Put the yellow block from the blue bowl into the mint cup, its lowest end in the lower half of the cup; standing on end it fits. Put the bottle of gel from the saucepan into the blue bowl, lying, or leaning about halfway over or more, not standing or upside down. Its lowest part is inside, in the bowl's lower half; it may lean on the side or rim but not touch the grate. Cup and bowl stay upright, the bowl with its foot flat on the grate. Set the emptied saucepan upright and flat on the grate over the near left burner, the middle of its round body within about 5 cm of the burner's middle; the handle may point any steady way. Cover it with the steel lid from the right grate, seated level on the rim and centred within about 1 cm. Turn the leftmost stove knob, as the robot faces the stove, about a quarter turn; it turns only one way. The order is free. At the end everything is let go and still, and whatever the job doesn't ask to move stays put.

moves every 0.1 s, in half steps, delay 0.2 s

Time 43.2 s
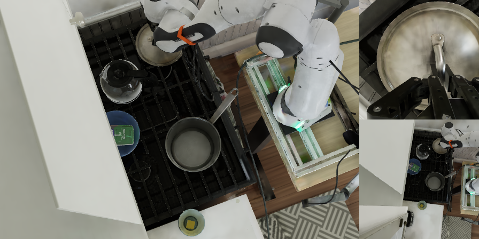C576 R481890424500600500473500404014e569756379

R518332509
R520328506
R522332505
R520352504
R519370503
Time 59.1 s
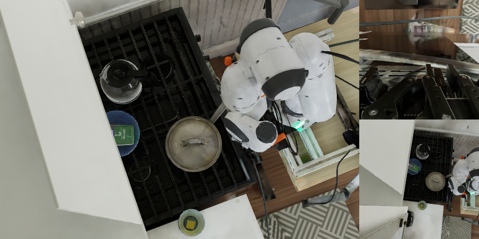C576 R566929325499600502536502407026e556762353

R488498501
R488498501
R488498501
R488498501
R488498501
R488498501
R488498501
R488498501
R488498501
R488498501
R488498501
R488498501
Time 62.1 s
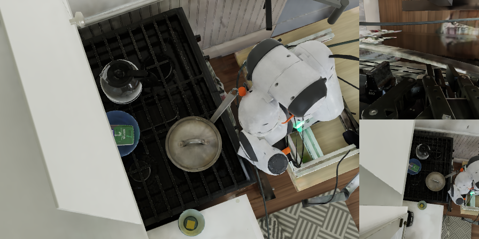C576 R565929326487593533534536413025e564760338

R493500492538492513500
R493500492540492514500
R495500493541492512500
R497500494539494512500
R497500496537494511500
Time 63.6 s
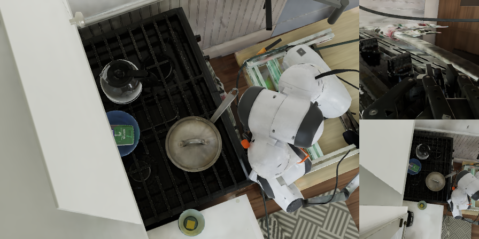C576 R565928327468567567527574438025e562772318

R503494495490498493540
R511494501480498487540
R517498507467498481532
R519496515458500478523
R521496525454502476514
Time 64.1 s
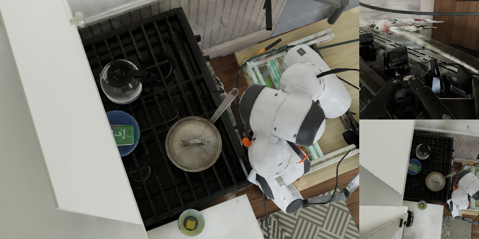C576 R563928323468573561528568433064e563769322

R522494527452504475505
R524494528457504475500
R524494524458504476500
R525494518462502478500
R527496514464502479500
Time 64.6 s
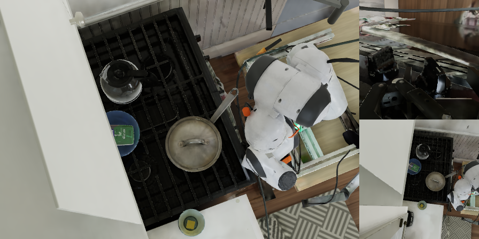C576 R562929323478590537534543416078e564761334

R530500511468504479500
R533500511472504481500
R532502508474504482500
R533504506475504482500
R533506506477504483500
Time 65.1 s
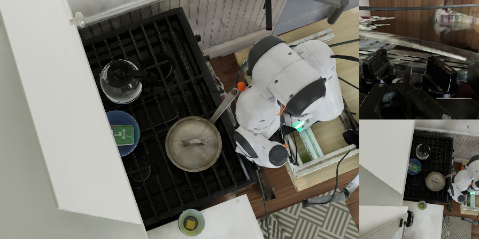C576 R561929324484597518536523410078e563759342

R532508503478504482500
R532510499479502480500
R533514497479502480500
R530514495485502481500
R527512492490502484500
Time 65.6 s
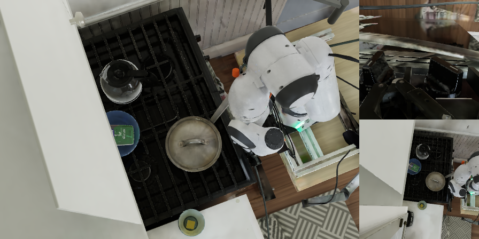C576 R560929325487599505537510408078e560760347

R529510488494502486500
R532506487496500486500
R532504490496500486500e489510494
R531504492495500488500
R531504492497500489500
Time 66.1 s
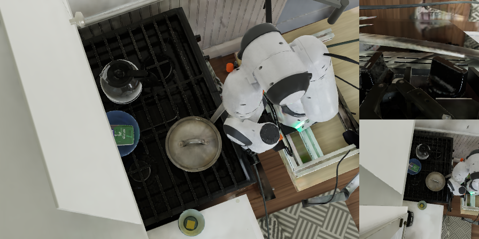C576 R560930325489599503536507407078e557761349

R531504493497500489500
R528504494498500490500
R521504500499500493500
R512502499
R504500500
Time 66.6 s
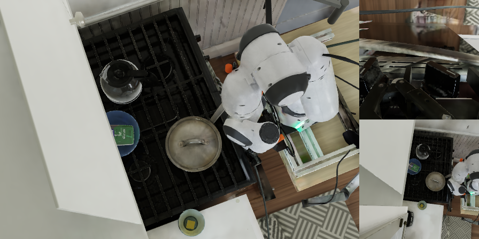C576 R562930324492600501537504407078e557762349

hold
hold
hold
R499498502500500500460
R499498502500500500460
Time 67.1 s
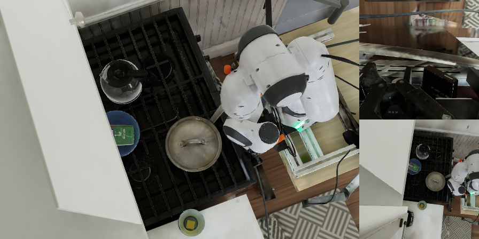C576 R564931324494600501537503407078e556763349

R499498502500500500460
R499498502500500500460
R499498502500500500469
R500498500500500500479
R498498499500500500480
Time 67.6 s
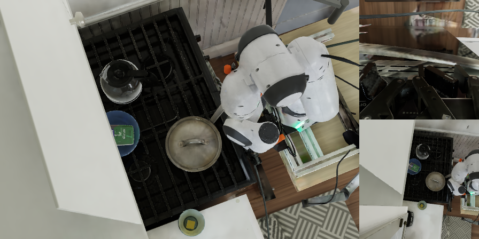C576 R564931324494600501536503407045e556763349

R498498499500500500480
R498498499500500500480
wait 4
R497498505505500503490
R493498512509500505490
R493496514512500507490
R493496514515498510490
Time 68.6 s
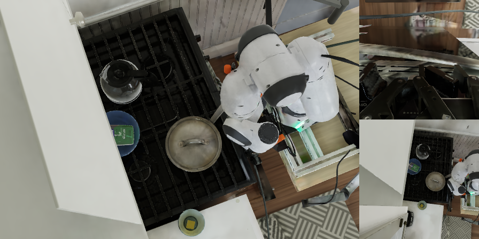C576 R564931324495600502536504407045e556762348

R493496514517498511490
R492496516518498514490
R493496514519498515490
R493496514521498516490
R493496512523496517490
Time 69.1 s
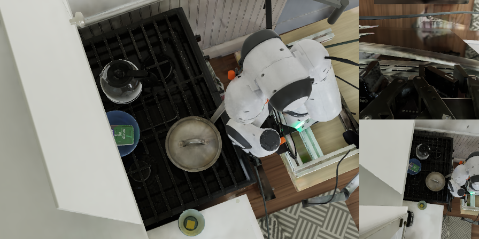C576 R564931324493599509536511408045e559761345

R493496512525496518490
R495496509527496517490
R495496506529496518490
R495496504531494519490
R497498501531494519490
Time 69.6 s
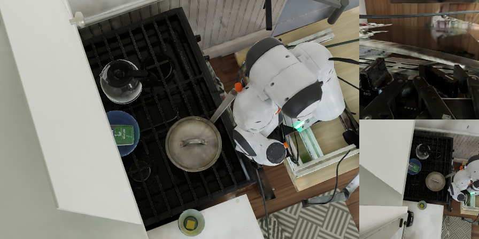C576 R563931325486596523536527411045e563760339

R498500499534492520490
R499500497536492521490
R499500497541490521490
R499502497541490521490
R499502497541490521490
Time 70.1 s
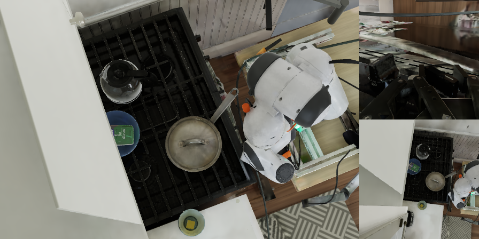C576 R563930326476588542533548419045e565762331

R499502497542490520490
R498498499540490519490
R496494503536490517490
R497496501526490511490
R498498499517492507490
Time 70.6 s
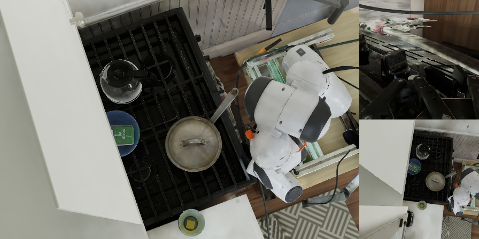C576 R562929327467574558529567431045e565767321

R498498499512492504490
R498498499510494503490
R498498499508494502533
R499500497508494502533
R499500497505494503533
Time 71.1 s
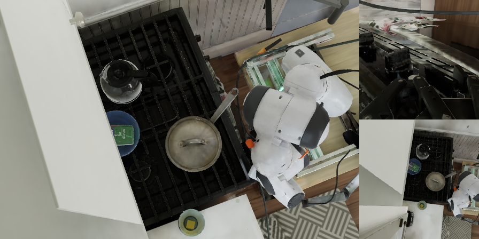C576 R562929327465569563528572436045e565770318

R500500504504496502525e504506488
R506492501502500501515
R508482493500502500506
R511466479497504496500
R512452464496504495500
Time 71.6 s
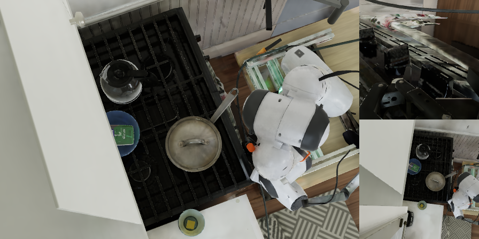C576 R563929325463568563529573439078e566770317

R513438455495504497500
R512428452495504497500
R511428458495504497500
R508432463495504497500
R499450481
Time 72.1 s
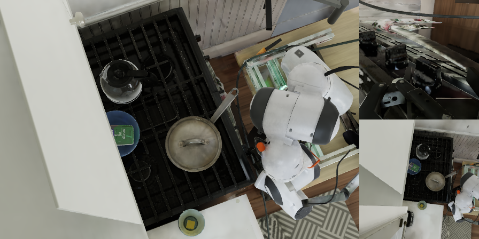C576 R569921317467570564531572438078e570766318

R491466495
R486480506
R487488511
R488490514
R489490512
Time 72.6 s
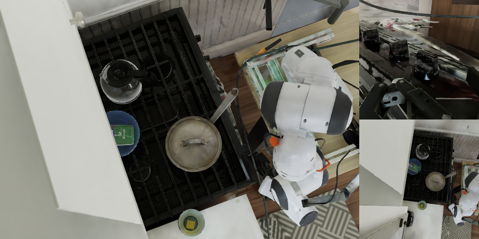C576 R570916313468571563531571437078e575761322

R490492511
R495492506
R497496501
hold
R504502497
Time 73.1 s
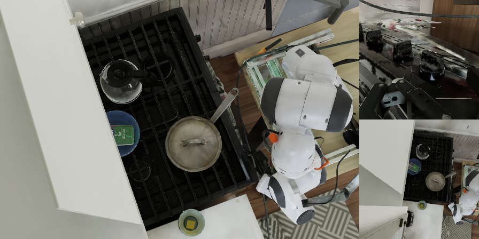C576 R568915314468570564530571436078e575761323

R505504496
R504506497
R504504497
R501504498
hold
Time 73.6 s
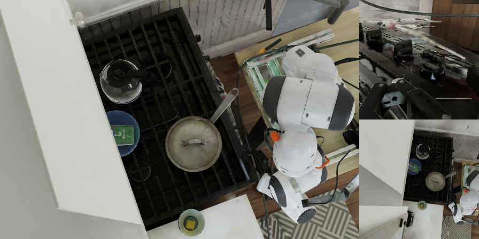C576 R568915314468571563530570436078e576760324

hold
hold
hold
hold
hold
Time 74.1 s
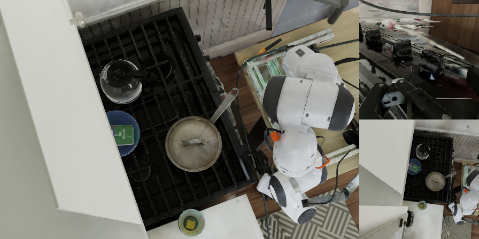C576 R569915314468571563530570436078e576760324

hold
hold
hold
hold
hold
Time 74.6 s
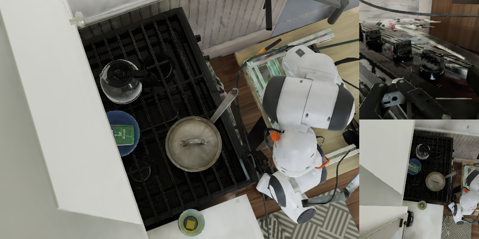C576 R568915314468571563530570436078e576760324

hold
hold
hold
hold
hold
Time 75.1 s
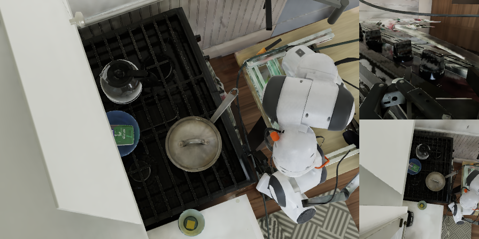C576 R568915314468571563530570436078e576760324

done
